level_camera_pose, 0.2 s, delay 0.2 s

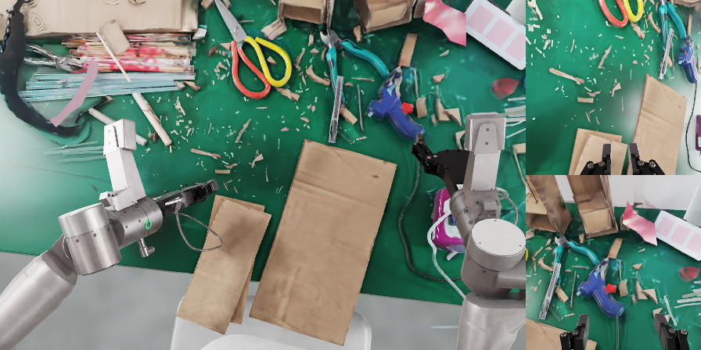R 290 949 313, -3 59 81, 100 1 2, 70. L -95 1014 253, 55 70 46, 77 -63 4, 18. Camera 1125, 0 97 26, 100 0 0
R573737328497559581600501502070 L476754313555570546577437504018

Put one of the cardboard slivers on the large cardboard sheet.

L479756325547581534587450498019
